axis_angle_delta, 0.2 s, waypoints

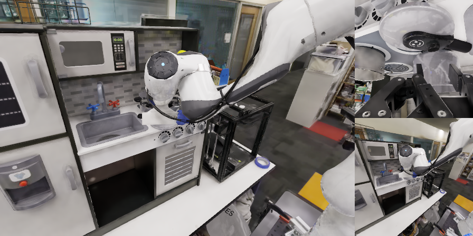R 640 153 608, 62 -40 -68, 53 85 0, 40. Camera 94 530 931, 66 -58 -49, -64 -77 5

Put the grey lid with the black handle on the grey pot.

position: 1.1 -0.4 -1.3; rotation: -0.52 -0.85 0.00 6.5; gripper: 4.0
